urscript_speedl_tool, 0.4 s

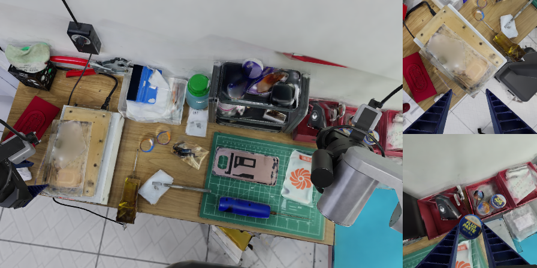R 329 844 232, 31 77 56, 88 0 -48, 38. L -347 788 133, 34 91 26, 61 0 -79, 57. Camera 961, 0 96 27, 100 0 0

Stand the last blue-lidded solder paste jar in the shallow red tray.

speedl(in_tool([0.103, 0.150, 0.133, -0.12, 0.27, 0.14]), a=5) # right
rq_move(178) # right
speedl(in_tool([0.000, 0.000, 0.000, 0.00, 0.00, 0.00]), a=5) # left
rq_move(113) # left
